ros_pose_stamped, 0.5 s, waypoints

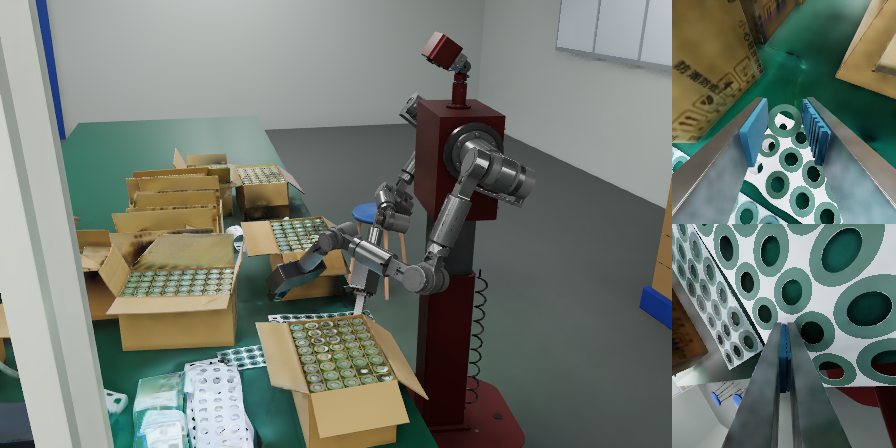R 291 114 16, 26 45 -85, -37 -77 -52, 0. L 517 91 94, 43 -53 -73, -81 -59 -5, 30. Camera 527 1774 917, -10 -93 -34, -99 10 0
right_pose: {position: {x: 0.2915, y: 0.1141, z: 0.0163}, orientation: {x: -0.938, y: 0.218, z: -0.080, w: 0.258}}
right_gripper: {position: 0.0000}
left_pose: {position: {x: 0.5174, y: 0.0914, z: 0.0944}, orientation: {x: 0.823, y: -0.431, z: 0.340, w: 0.146}}
left_gripper: {position: 0.0295}

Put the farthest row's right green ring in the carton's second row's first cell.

right_pose: {position: {x: 0.2899, y: 0.1124, z: 0.0148}, orientation: {x: -0.939, y: 0.216, z: -0.085, w: 0.254}}
left_pose: {position: {x: 0.4993, y: 0.0708, z: 0.1865}, orientation: {x: 0.815, y: -0.434, z: 0.337, w: 0.183}}
left_gripper: {position: 0.0242}
